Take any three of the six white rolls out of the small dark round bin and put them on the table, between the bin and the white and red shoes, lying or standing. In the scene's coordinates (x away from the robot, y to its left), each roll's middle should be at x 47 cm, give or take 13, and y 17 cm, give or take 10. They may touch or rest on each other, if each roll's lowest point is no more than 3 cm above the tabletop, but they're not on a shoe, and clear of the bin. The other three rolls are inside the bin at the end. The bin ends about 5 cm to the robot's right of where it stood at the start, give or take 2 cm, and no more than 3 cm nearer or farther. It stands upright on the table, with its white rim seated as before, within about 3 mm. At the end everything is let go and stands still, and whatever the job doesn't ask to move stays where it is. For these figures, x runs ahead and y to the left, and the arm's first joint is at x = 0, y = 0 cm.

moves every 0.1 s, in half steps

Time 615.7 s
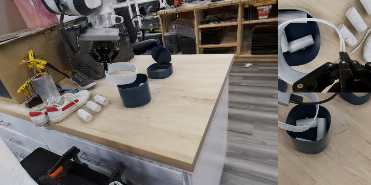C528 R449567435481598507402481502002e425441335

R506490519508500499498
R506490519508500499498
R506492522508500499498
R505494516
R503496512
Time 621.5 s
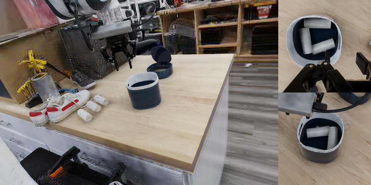C528 R469565426502600501400501504051e426440332

R481450478
R483478482496498505500
R482492484496498505500
R484494485496498505500
R484494488
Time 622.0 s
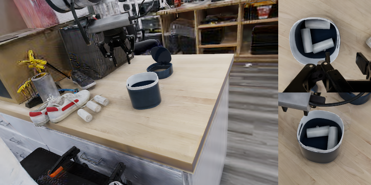C528 R469562424501600500400501504051e424439329

R486492489
R488492493
R491492496
R494494498
R497498498
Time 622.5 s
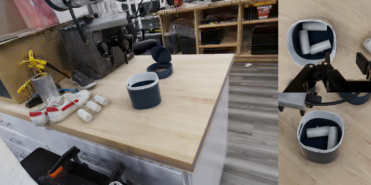C528 R467561424500600500400500504051e424438328

hold
hold
hold
hold
hold
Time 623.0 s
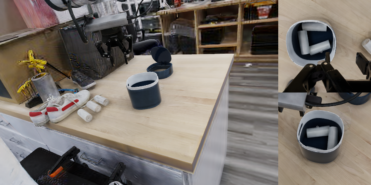C528 R467561423500600500400500504051e424438327

hold
hold
hold
hold
hold
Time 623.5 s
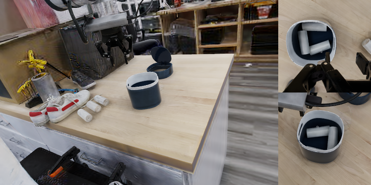C528 R467561423500600500400500503051e424438327

hold
hold
hold
hold
hold
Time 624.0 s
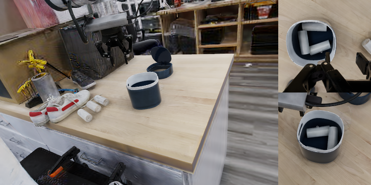C528 R467561423500600500400500503051e424438327

hold
hold
hold
hold
hold
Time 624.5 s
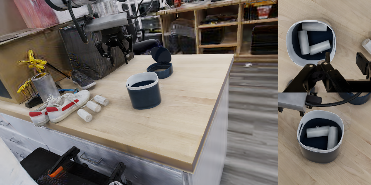C528 R467561423500600500400500503051e424438327

done
